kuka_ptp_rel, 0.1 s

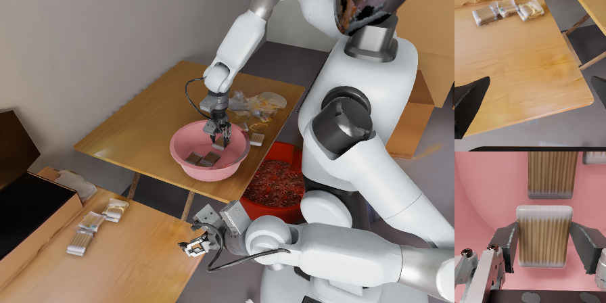R joints 47 74 -125 90 77 -26 -25, 461 -162 59, 0 0 -100, 99 -10 0, 51. L joints 121 -70 -71 -136 -27 27 28, 293 341 182, 79 -20 -58, -24 -97 0, 98. Camera -51 834 970, 33 -69 -65, -90 -43 0

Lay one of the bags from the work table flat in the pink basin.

R: PTP_REL {A1 -0.26, A2 -0.05, A3 -0.20, A4 -0.41, A5 -0.12, A6 0.15, A7 -0.12}
R: GRIP(40.2)
